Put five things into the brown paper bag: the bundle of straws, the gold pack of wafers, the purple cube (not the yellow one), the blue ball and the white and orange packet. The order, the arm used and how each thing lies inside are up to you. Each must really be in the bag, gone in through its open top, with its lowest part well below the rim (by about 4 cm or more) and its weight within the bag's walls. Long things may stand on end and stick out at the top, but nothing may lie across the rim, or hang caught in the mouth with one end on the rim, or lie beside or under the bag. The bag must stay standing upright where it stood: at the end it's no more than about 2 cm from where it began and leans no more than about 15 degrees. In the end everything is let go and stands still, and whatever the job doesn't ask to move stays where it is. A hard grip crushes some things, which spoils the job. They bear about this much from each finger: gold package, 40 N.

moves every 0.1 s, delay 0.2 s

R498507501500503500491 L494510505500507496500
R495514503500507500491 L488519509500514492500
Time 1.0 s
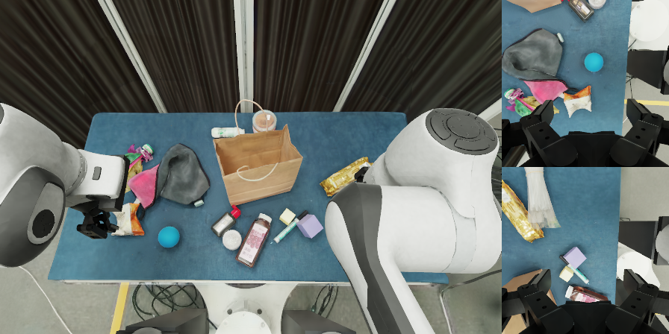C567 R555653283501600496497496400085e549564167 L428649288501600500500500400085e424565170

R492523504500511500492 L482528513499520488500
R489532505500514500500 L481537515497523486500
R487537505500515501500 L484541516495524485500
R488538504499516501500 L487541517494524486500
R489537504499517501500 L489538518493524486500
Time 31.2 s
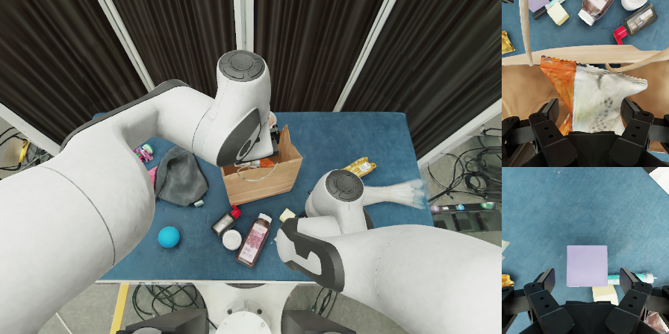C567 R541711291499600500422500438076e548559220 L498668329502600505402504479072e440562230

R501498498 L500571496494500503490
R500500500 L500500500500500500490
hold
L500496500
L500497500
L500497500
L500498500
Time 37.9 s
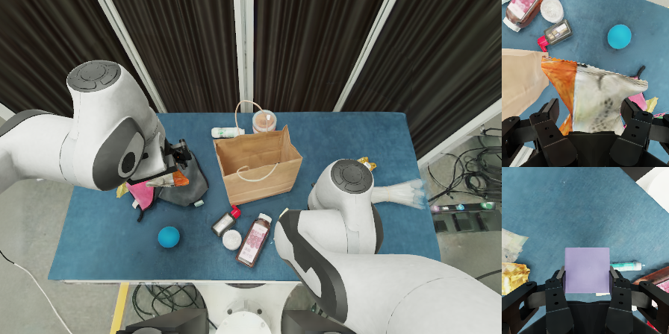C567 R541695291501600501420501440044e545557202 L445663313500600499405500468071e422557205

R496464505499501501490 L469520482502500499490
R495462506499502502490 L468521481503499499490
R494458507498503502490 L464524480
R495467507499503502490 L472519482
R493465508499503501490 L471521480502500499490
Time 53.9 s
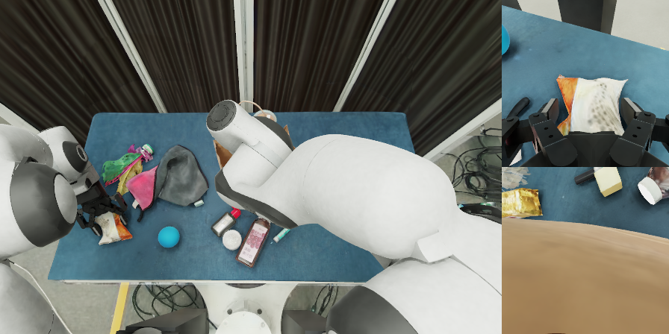C567 R512696330533594508415533459062e541567240 L389723290530570435409500458073e415586267

R489432495497499506500 L504444502503501501490
R488422494496499506500 L515436507506502503490
R488419494496498507500 L526435508507503505490
R492422496497495507500 L538439507508504506490
R497426498498491507500 L545444505508504507490
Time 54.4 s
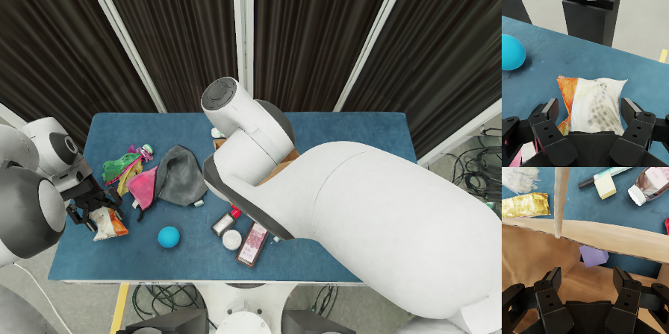C567 R508670330527596509413528460062e542562228 L393707294531573438410502457073e417578258

R512440501499485507500 L547449503508504507490
R525451503500480508500 L546452503508504507490
R536473503500478508500 L542456503508504507490
R543491503501479509500 L538460503508504507490
R538503501501482508500 L529467501507503506490
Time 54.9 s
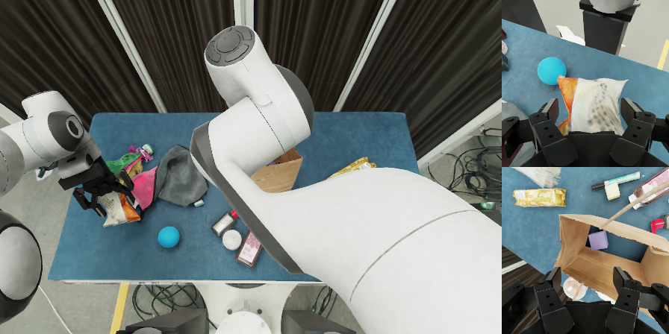C567 R514649331517597516421523444062e544558214 L410690300525580445408502461072e422567244

R535512500501482508500 L528470501507503506490
R532515501502481508500 L529471501508503506490
R526513501502483507500 L526474501507503506490
R527514502502482508500 L529472502508503506490
R528514502501481508500 L530471504509503507490
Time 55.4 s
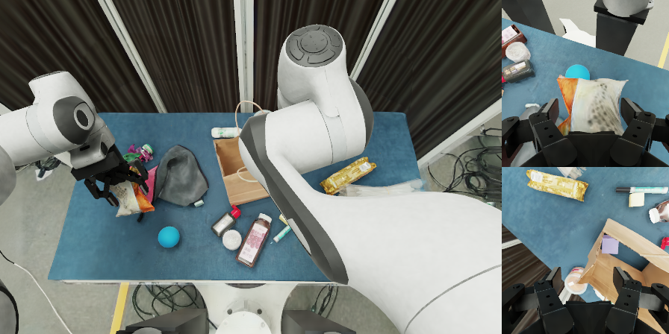C567 R527652333506598521432519429062e546557208 L421680303522584450407503463072e424562235

R525513502501483508500 L527474503508503507490
R526514503501483508500 L529473504509503507490
R525516504502482508500 L530473506510503507490
R521515505502483508500 L526476505509502506490
R522518506501482508500 L528474506510502506490
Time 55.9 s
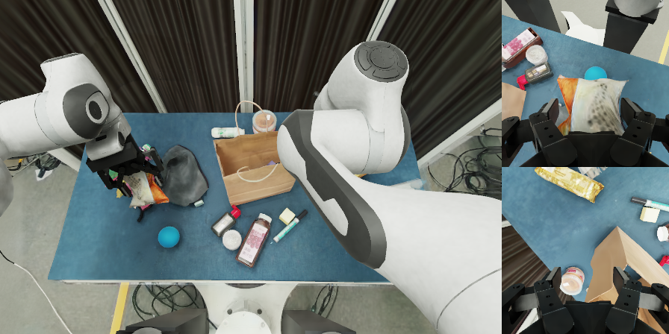C567 R539656333493597522447515417062e549557208 L433671306518588456406502465072e425560227

R523520508500481508500 L529473508510502506490
R519520510500482508500 L526475508510502506490
R520523511499482508500 L529473510510502507490
R520524512499481509500 L530472512510502507490
R517520513498482508500 L527474512509502506490
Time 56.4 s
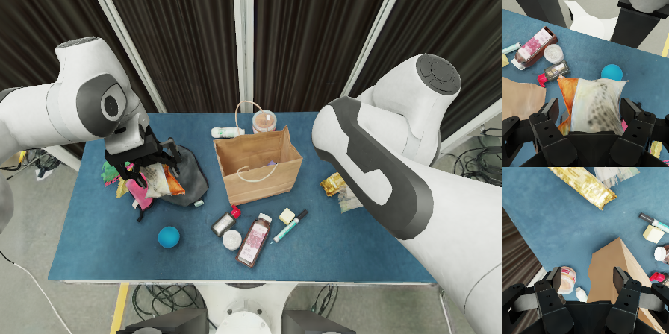C567 R550662332480596521464513408062e552557211 L445663309515592464405503468072e426558222

R520520515498481508500 L529473513510502506490
R522520517498480509500 L531473514510502506490
R520519517498482509500 L528475513510502506490
R523521517498482509500 L530474514510502506490
R524523518497481510500 L532473514510502506490
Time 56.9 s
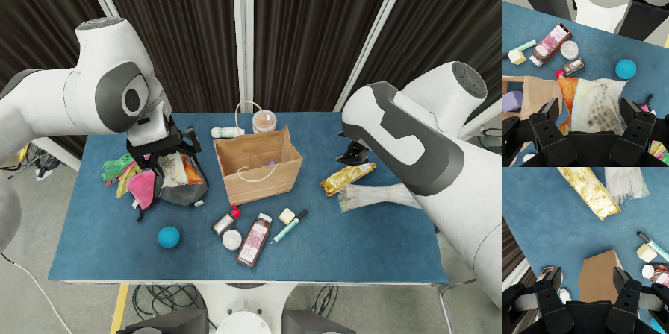C567 R558669332469594514484509402062e554559219 L458655313511595472405502470072e428558219

R520521517498482509500 L528475514510502506490
R522523518497482510500 L531475515510502506490
R523524519497481510500 L533475516510502505490
R521522518498482510500 L531478515510501505490
R523524519498481510500 L534479517510501505490
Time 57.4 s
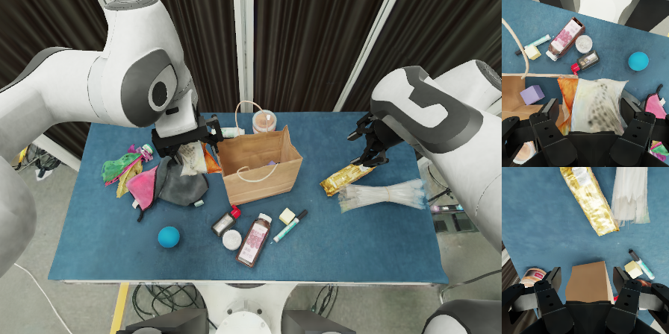C567 R568676333461592503504505400062e558563231 L471647317508598480404502473072e430558218

R525527519497481510500 L536481519510501505490
R522524518497482510500 L534484519509501505490
R525527518497481510500 L537488521509501505490
R526528517497481509500 L537491522508501505490
R525527515497482508500 L536494522508501505490
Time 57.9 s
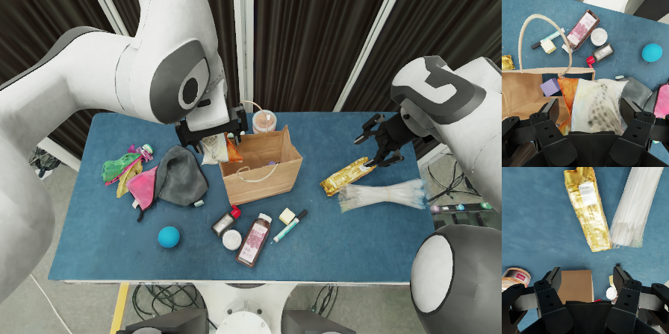C567 R577684334454588490524502403062e563570244 L483641320505599488403502475072e432558220

R519521514497486506500 L526495518506500504490
R515520513497487506500 L520502516506500504490
R512517512498488506500 L514506514506500503490
R510516511498489506500 L511508512506500503490
R510515510499490506500e511527524 L510507510506500503490
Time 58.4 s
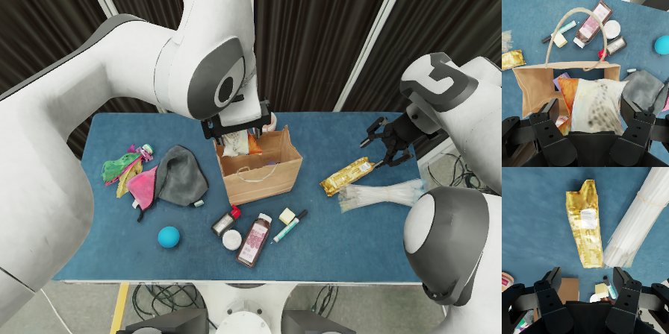C567 R584692336452585479539499408062e567579255 L493642324503600492403501476072e435560224

R509514509499491505500 L509505508506500503490
R509513508499491505500 L508504506506500503490
R508512508499492505500 L508504505506500503490
R507512508499492505500 L507504505505500503490
R508512507499492505500 L507505504505500503490
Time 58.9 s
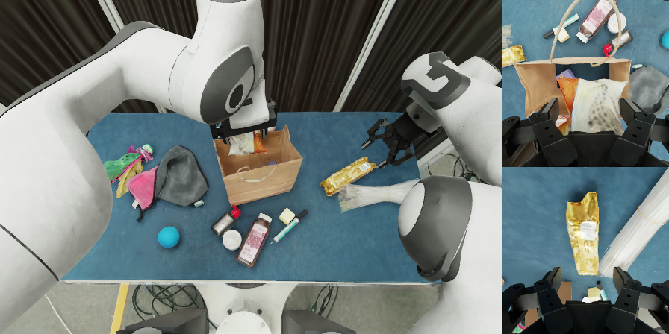C567 R587695337452584475545499411062e569584260 L496645326503600495403501477072e437560226

R506510507499493504500 L505503504505500503490
R505508506500495504500 L504501504505499503490
R504506506500496504500 L503499503505499502490
R503504505500496504500 L502498502505499502490
R502503504500496504500 L502497502504500502490
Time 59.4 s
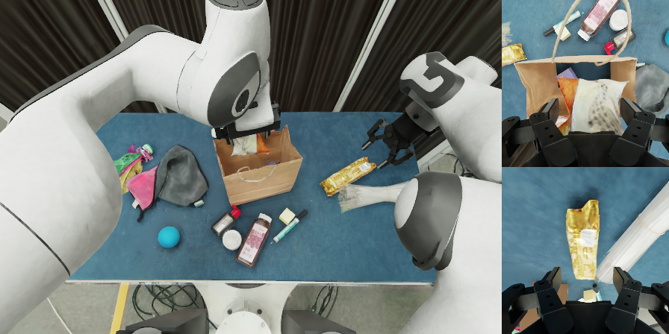C567 R588697338452583472548498412062e570587262 L497647327502600496403501477071e438561227

R502504504500496504500 L501498501504500502490
R502504505500497503500 L501498500503500502490
R502504505 L501498499
R500502505 L499498498
R499500503 L498498499
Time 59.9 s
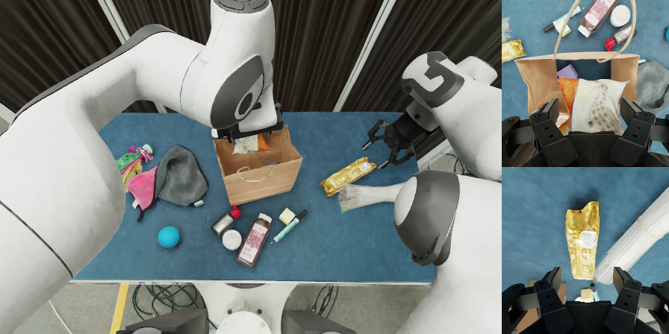C567 R589698338451582470551499414062e571589263 L498647328500600499403500477071e438561227

R498498502 L497498499
R498497500 L498498498
R498497499 L498499498
R499498498 L498499499
R499498498
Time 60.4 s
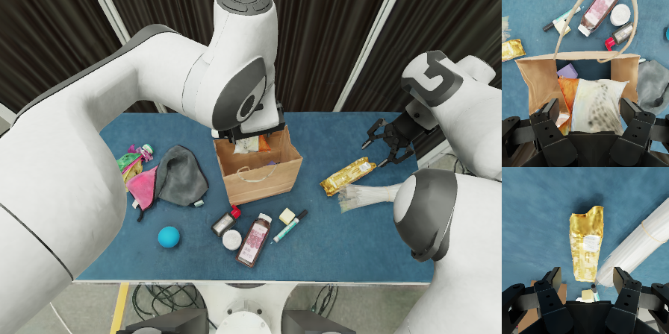C567 R589699339451582470552500414062e572590264 L498646328500600499403500477071e438561226

R499498498
R499498498
R499498498
R499498498
R499498498
R499499498
R499500497
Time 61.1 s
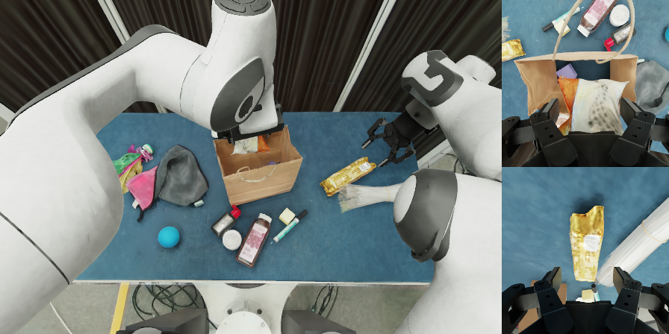C567 R589698339451582470552500414062e572590264 L498646327500600499403500477071e438560226

R499500497
R499501498
hold
hold
hold
